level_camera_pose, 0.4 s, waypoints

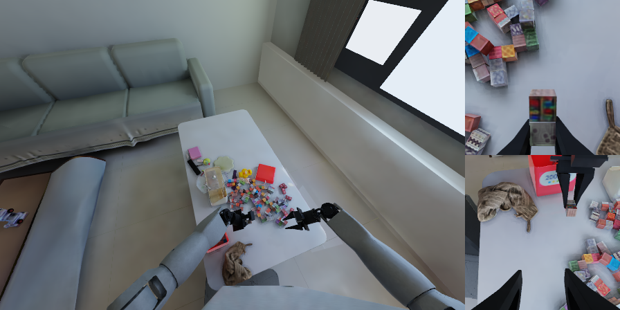R 267 839 199, -80 59 -11, -14 -1 99, 37. L 71 958 235, 58 81 6, 10 0 -99, 19. Base. Camera 1059, 0 80 61, 100 1 0
R567710300420559489486499599037 L518739309558581506510500401019 B500500500

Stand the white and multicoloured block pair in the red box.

R555710302416553488485499599037 L516733306571570509511501401007 B500500501
